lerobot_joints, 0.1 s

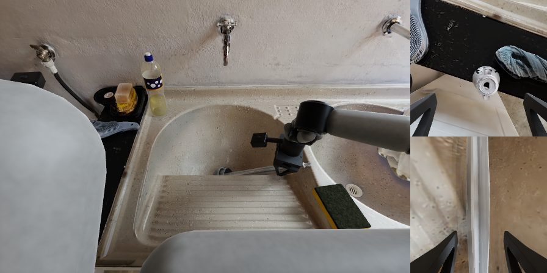R joints -43 51 -62 -117 7 70 -43, 429 -168 -44, 2 3 -100, 93 -36 1, 47. L joints -42 117 -44 -114 36 -3 -67, 365 424 177, 11 -33 -94, -95 -31 -1, 89. Torso joints 701. Base. Camera 63 62 479, 69 1 -72, 0 -100 -1
{"right_j1.pos": -42.8, "right_j2.pos": 51.3, "right_j3.pos": -62.5, "right_j4.pos": -117.2, "right_j5.pos": 7.4, "right_j6.pos": 69.8, "right_j7.pos": -43.1, "right_grip.pos": 53, "left_j1.pos": -42.0, "left_j2.pos": 117.3, "left_j3.pos": -43.9, "left_j4.pos": -113.7, "left_j5.pos": 36.0, "left_j6.pos": -3.4, "left_j7.pos": -67.4, "left_grip.pos": 99, "t1.pos": 701.4, "forward.pos": 0.0, "left.pos": 0.0, "turn_left.pos": 0.0}

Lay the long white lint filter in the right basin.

{"right_j1.pos": -42.8, "right_j2.pos": 51.3, "right_j3.pos": -62.5, "right_j4.pos": -117.2, "right_j5.pos": 7.4, "right_j6.pos": 69.7, "right_j7.pos": -43.1, "right_grip.pos": 5, "left_j1.pos": -42.0, "left_j2.pos": 117.3, "left_j3.pos": -43.9, "left_j4.pos": -113.7, "left_j5.pos": 36.0, "left_j6.pos": -3.4, "left_j7.pos": -67.4, "left_grip.pos": 99, "t1.pos": 701.4, "forward.pos": -0.2, "left.pos": 0.0, "turn_left.pos": 0.0}
